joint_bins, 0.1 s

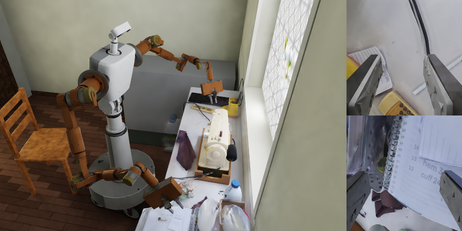R joints 118 -74 -57 -99 26 89 59, 553 -542 137, 59 5 -80, -75 -34 -57, 46. L joints 50 47 -61 -103 -58 73 7, 515 424 154, 30 -31 -90, -80 -59 -6, 26. Camera 791 -1241 1163, -28 78 -56, 94 34 0

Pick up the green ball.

136 123 133 131 119 134 146 140 116 132 140 127 124 143 138 79
